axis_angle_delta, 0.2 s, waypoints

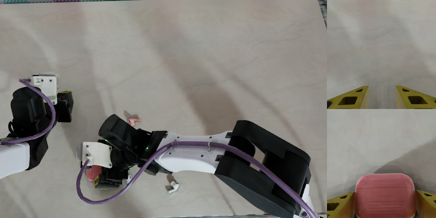R 188 164 17, -4 71 -70, 100 5 -2, 60. L 386 269 56, 84 -6 -55, -7 -100 1, 26. Camera -10 -6 795, 42 -1 -91, -4 -100 -1

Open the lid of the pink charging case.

right position: 0.0 0.0 0.3; gripper: 4.6
left position: 0.9 -2.5 2.8; rotation: 0.41 0.32 -0.85 13.5; gripper: 0.0
